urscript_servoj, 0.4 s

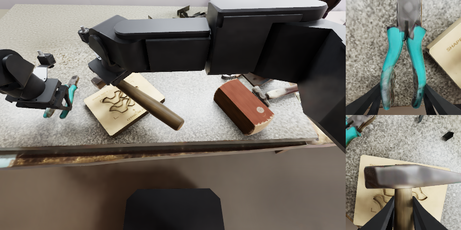R joints -75 -5 92 -85 -76 -40 67, 531 184 90, 23 28 -93, 77 -63 0, 25. L joints 89 -69 -114 117 100 44 -52, 462 348 55, 11 0 -99, -5 -100 0, 59. Torso joints 20. Base. Camera 215 29 431, 50 -2 -86, -1 -100 2
servoj([-1.3051, -0.0897, 1.6073, -1.4887, -1.3345, -0.7028, 1.1614]) # right
rq_move(191) # right
servoj([1.5507, -1.2040, -1.9951, 2.0470, 1.7476, 0.7639, -0.9107]) # left
rq_move(105) # left
set_torso([0.020])
set_base([0.000, 0.000, 0.0000])

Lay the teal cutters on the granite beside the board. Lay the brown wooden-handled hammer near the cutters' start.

servoj([-1.2452, -0.0943, 1.6444, -1.4414, -1.3183, -0.6677, 1.1136]) # right
rq_move(218) # right
servoj([1.4528, -1.1551, -1.9952, 2.0015, 1.7696, 0.7639, -0.8013]) # left
rq_move(131) # left
set_base([0.000, 0.000, 0.0003])
